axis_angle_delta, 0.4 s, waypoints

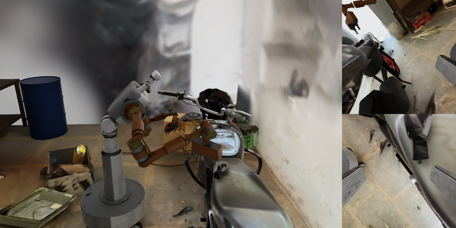R 628 -656 1005, 20 33 -92, 74 -67 -8, 68. L 505 101 848, -26 -95 -18, -72 32 -62, 84. Base. Camera 282 -1879 1741, 11 93 -34, 99 -11 0

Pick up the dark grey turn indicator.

right position: 5.1 0.9 -0.3; rotation: -0.75 -0.28 0.61 6.6; gripper: 6.3
left position: 2.6 -5.7 4.4; rotation: -0.59 -0.79 -0.19 20.9
base: 0.0 0.0 0.1
